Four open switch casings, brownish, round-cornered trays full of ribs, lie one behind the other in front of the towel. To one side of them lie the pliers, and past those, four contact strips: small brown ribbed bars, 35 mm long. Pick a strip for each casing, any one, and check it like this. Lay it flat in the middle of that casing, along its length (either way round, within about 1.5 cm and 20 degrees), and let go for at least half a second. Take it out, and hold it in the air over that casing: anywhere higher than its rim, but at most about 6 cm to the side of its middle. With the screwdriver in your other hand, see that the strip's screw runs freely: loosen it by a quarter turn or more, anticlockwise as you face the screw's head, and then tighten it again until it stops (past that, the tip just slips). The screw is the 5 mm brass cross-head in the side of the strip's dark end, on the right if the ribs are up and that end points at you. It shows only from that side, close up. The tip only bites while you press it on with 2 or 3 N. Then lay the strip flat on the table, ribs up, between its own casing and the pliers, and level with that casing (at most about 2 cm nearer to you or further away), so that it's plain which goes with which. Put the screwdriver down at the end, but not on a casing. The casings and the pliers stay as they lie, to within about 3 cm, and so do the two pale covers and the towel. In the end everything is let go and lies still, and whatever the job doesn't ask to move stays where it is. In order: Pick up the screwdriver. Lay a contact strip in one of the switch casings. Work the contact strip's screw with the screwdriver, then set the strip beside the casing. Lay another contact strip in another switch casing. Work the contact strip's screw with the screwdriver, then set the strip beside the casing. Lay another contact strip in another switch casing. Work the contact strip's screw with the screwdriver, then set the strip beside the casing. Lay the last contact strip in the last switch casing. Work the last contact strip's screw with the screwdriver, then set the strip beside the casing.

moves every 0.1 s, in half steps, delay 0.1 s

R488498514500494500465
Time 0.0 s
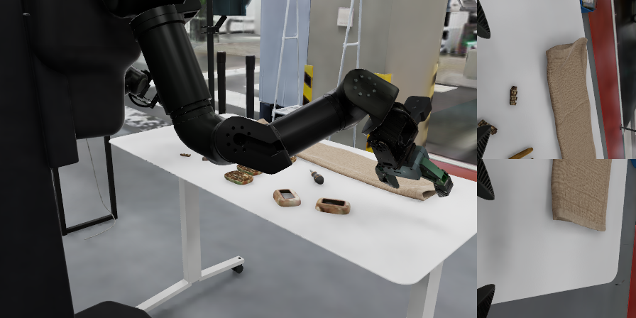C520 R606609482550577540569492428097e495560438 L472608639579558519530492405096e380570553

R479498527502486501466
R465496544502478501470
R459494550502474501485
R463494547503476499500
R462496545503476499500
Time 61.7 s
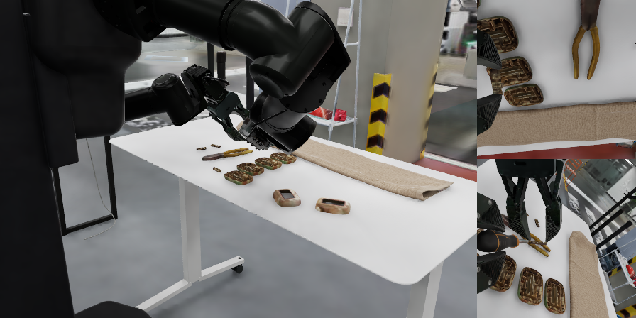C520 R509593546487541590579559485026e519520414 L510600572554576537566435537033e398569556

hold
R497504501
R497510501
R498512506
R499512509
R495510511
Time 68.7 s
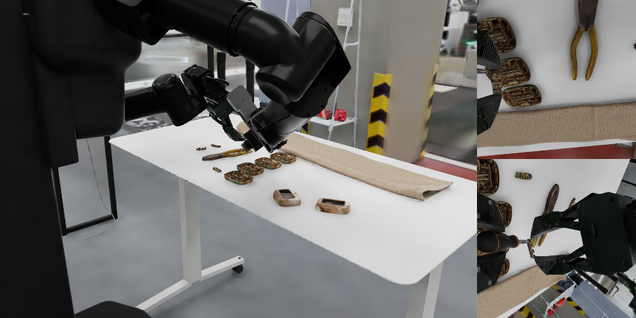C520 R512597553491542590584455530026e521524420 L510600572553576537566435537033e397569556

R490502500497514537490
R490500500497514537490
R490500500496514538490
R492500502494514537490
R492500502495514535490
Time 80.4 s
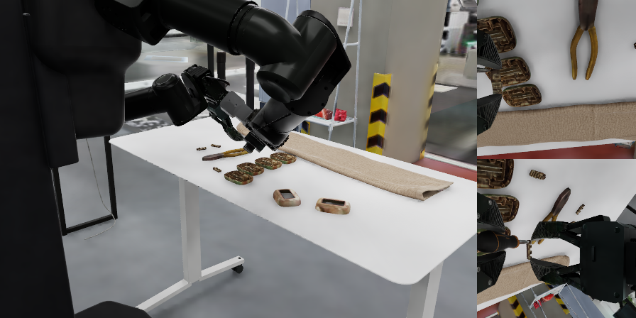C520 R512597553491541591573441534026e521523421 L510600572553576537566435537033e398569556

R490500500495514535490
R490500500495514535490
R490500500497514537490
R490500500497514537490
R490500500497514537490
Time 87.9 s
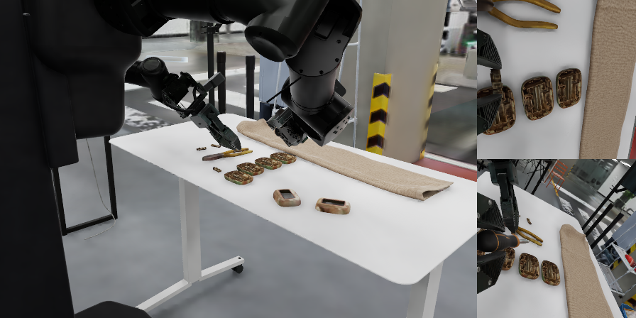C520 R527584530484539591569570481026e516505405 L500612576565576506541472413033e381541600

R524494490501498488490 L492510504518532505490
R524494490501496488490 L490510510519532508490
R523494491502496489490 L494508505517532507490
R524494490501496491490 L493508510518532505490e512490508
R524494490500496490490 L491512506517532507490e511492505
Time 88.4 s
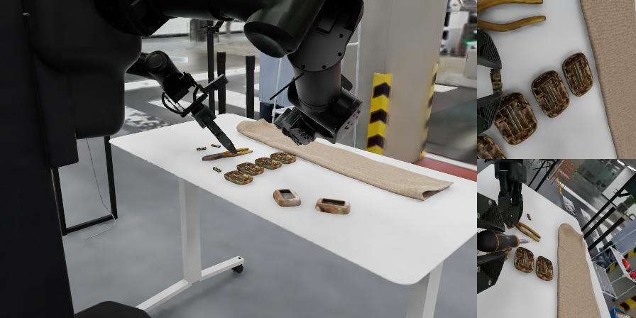C520 R532582527484540590575564485026e516503405 L497616577560580499510490401033e384535603

R524494490501498488490 L496512507515530506490
R516496494501498491490 L502514501512524503490
R511498495 L500518500508516503490
R507498497 L499518494506510502490
R508498498 L499516497506508502490
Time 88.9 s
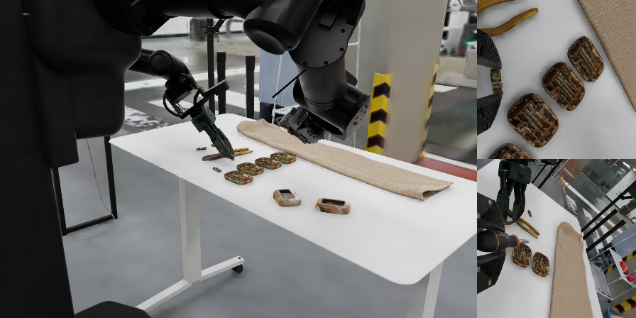C520 R535581526485540590578561486026e516503404 L497619579558581496495499400033e386534604

R508500498501500498490 L501512496502506501490
R506500499 L501510498
L502512497
L502514494500502500490
L500510493499504502517
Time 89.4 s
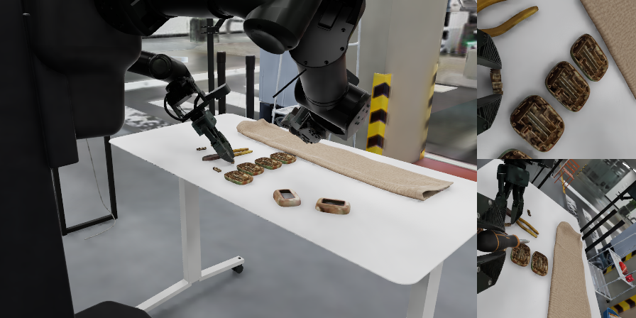C520 R535581525485540591579560487026e516503404 L497622579558581496493501400033e387535604

L499504494499502502517
L501500496500500500513
L502500497500500500505
L501500496
L501500496
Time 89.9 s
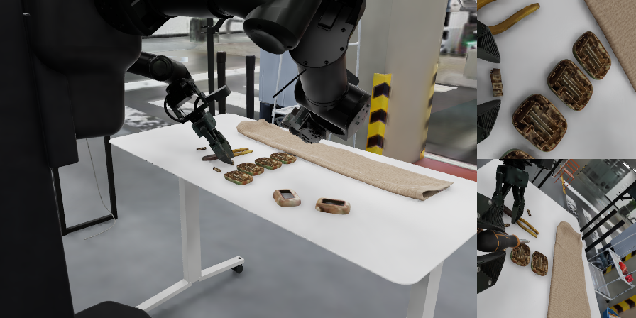C520 R536581525485540591579560487026e516503404 L497623578557582495492500400047e387534604

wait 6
L500488500
L500474500500502500500
L499458509501512498500
L495450518501520498500
L485466536503528499500
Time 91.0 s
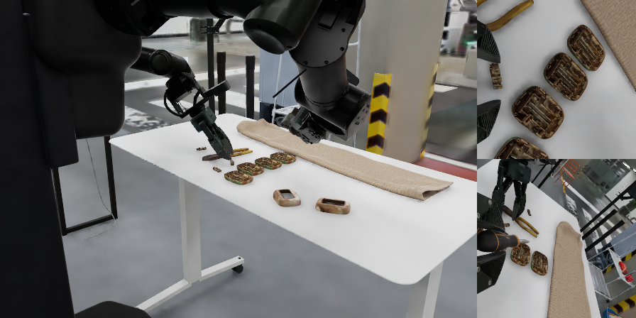C520 R536581525485540591579560487026e516503404 L495615578556582487480499402047e386530606

L475486544503534499500
L467500555503532499500
L466502554503532499500
L465504556504534501500
L466504554502534501500
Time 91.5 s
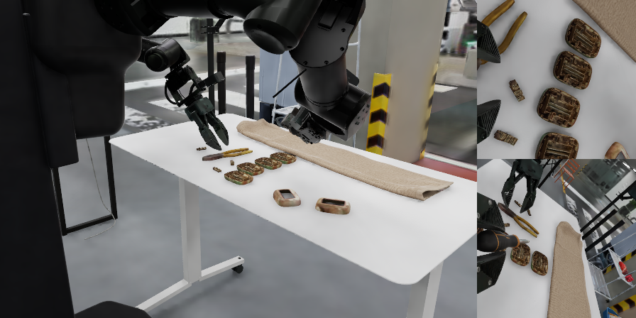C520 R536581525485540591579560487026e516503404 L488614588549581470448500414047e381522609

L466504557502532501500
L465504558503532499500
L465504556503534499500e497504498
L465506556502534501500e505510496
L467506552502532501500
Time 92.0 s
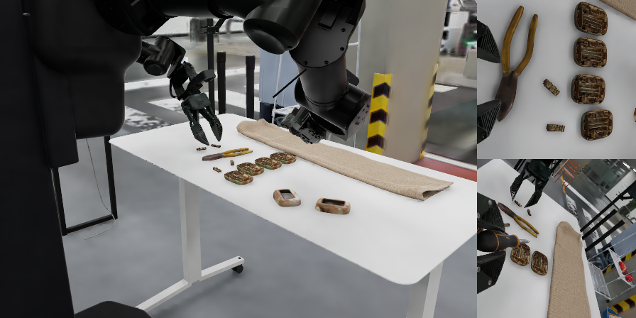C520 R536581525485540591579560487026e516503404 L480615600538582457425500434047e381521610

L471504550502532501500
L471504550502534501500
L473504547503530499500
L481504535502518501500
L484504528500514500500
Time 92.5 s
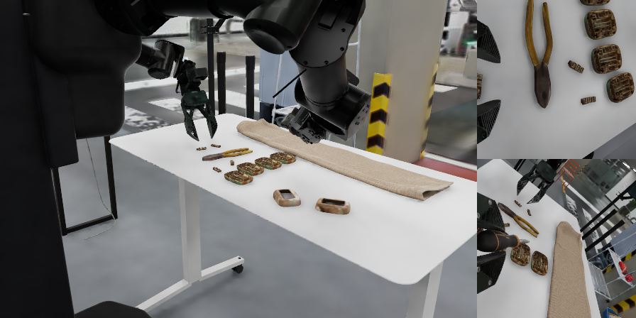C520 R536581525485540591579560487026e516503404 L472615610524582448409500458047e389524609

L486502524500516500500
L486504524502514501500
L490502518500512500500
L492500516500510500500
L495502511
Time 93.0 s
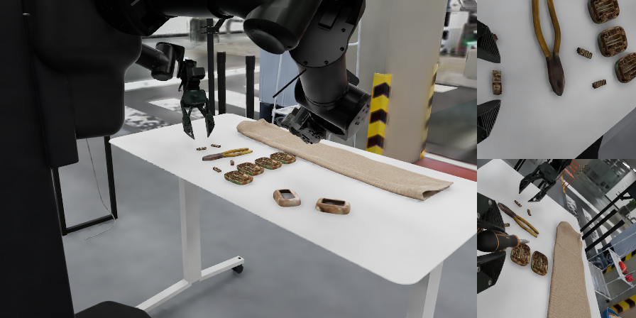C520 R536581525485540591579560487026e516503404 L469615615518582446405500469047e397526607

L493502510500504500500
L490502510500508500500
L492502512500508500500
L494502508
L498502503
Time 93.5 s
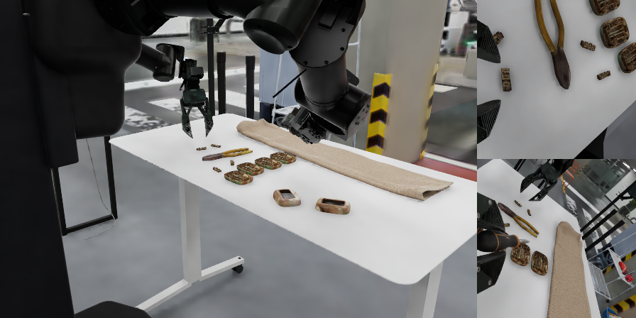C520 R536581525485540591579560487026e516503404 L468615617515582445403500474047e401527606

hold
hold
hold
L502514494500504500500
L505524489500506500500
L506528487
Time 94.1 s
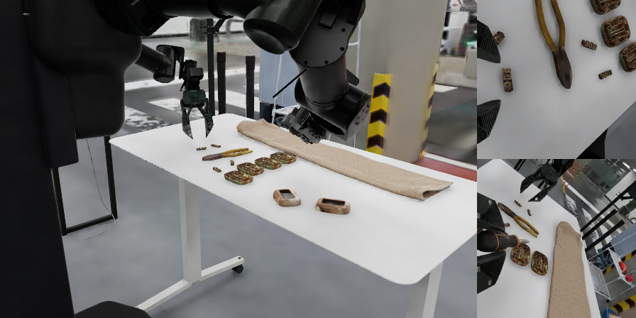C520 R536581525485540591579560487026e516503404 L469618616514582444403500476047e404529604

L503522492500504500500
L499512497
L502510494
L499512494
L497514493
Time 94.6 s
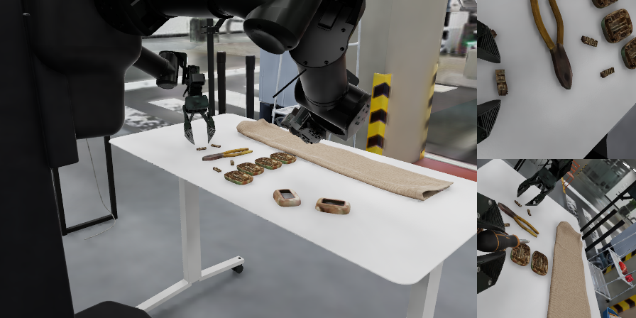C520 R536581525485540591579560487026e516503404 L469621614513582444402501478047e411532600

L498516492
L501514491
L499510494
L499506497501502503474
L498502499502500501474
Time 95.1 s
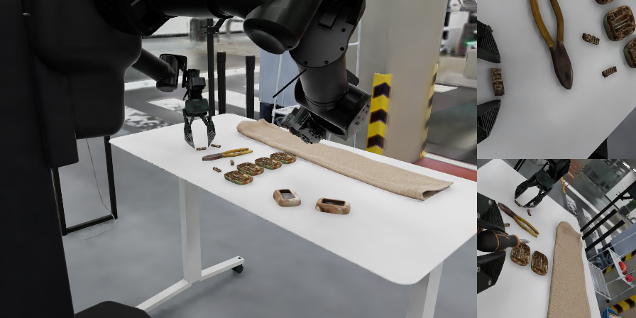C520 R536581525485540591579560487026e516503404 L470623612513582444402500478037e412534599

L501500498500500500480
L492502502499502502490e509504494
L498504499500500500490
L500502500500498500490
L494502501
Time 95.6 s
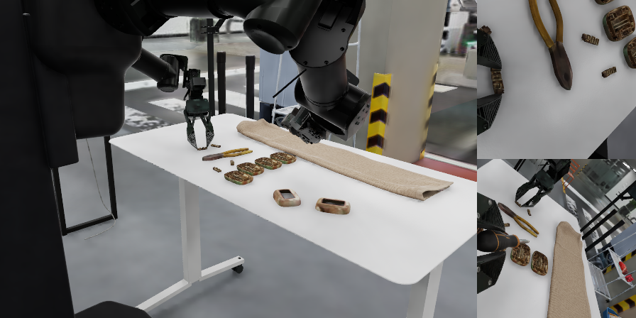C520 R536581525485540591579560487026e516503404 L470623612513582444402500478033e412534599

L494502501
L494502501
hold
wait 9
L497490501
L497476501
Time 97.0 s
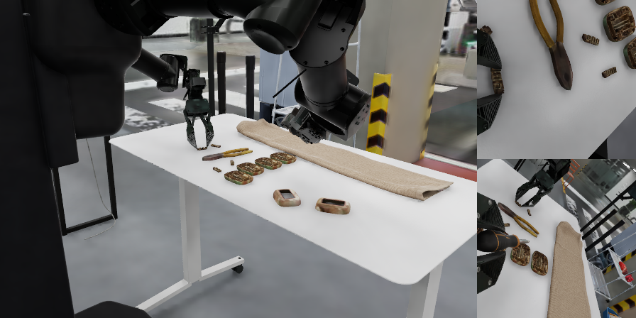C520 R536581525485540591579560487026e516503404 L469623612512582444403499478033e408532601

L504458498501490498490
L516444494499480497490
L523456480499472497490
L539476471501466496490
L539486461499466497490
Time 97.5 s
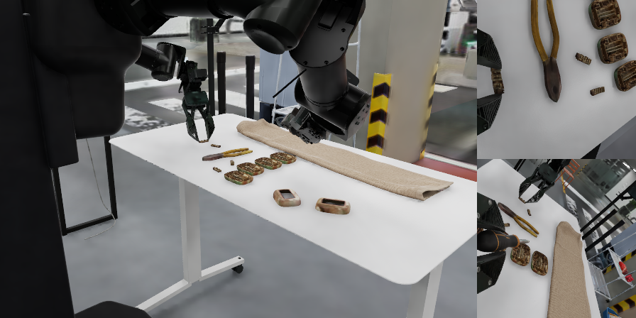C520 R536581525485540591579560487026e516503404 L474616610524582449410500457033e391525608

L540490462498464499490
L539490461498464499490
L539490461498464499490
L540490462498462499490
L540490462499462497490e486516493
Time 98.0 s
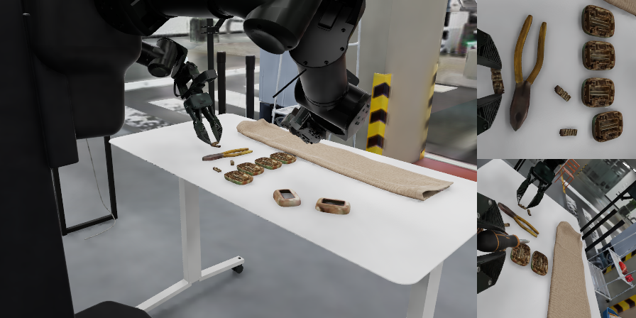C520 R536581525485540591579560487026e516503404 L484616602541582461431500427033e383523609

L540490462499464497490e491522492
L541490460498464499490
L543490459498464499490
L544490457499464497490
L541492460499464497490
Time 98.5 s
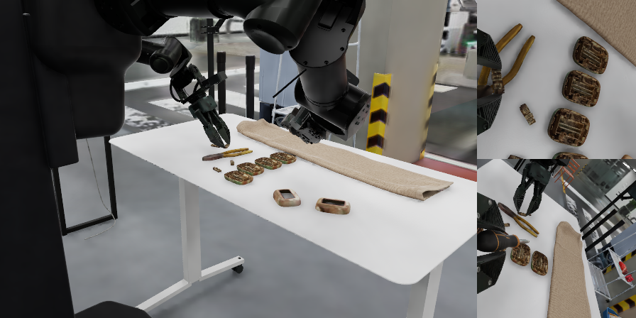C520 R536581525485540591579560487026e516503404 L493616594552583479462501408033e384529607

L543490459497464498490
L541490460497464498490
L543492462498464499490
L541492460498462499490e535562456
L544492460497462498490e535566449
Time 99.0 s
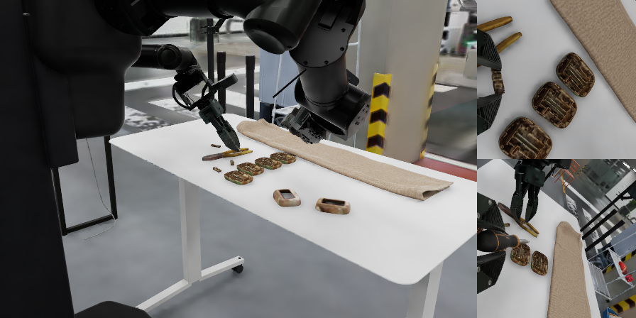C520 R536581525485540591579560487026e516503404 L504615586557582499496502400033e391540600

L541494460497462498490
L539494464498462499490
L539496461497464498490
L536496464497468498490
L524496475498478499490
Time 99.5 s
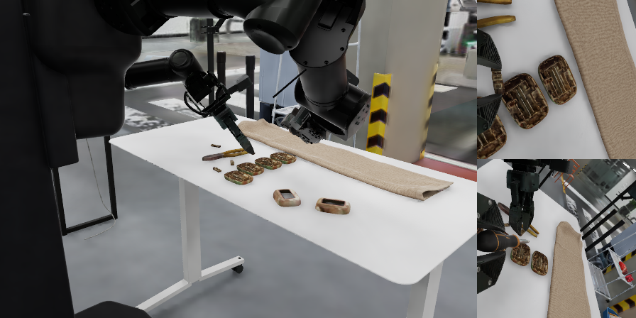C520 R536581525485540591579560487026e516503404 L514615577554582519531501405033e401553585

L521494483498482499490
L520494489498482499490
L520494482497484498490
L515496486498486499490
L512496489500488500490
